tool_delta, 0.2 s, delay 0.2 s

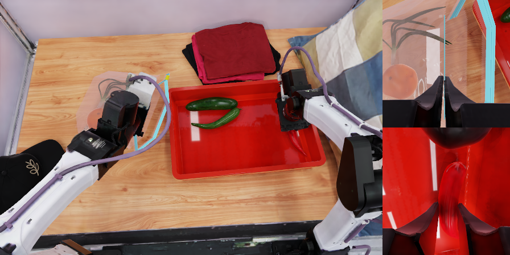R 316 839 372, 19 93 31, 97 -22 6, 23. L -148 700 350, 12 59 80, 93 21 -29, 2. Camera 866, 0 92 40, 100 0 0

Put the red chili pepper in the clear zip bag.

R510497464500500500495 L500500500500500500498
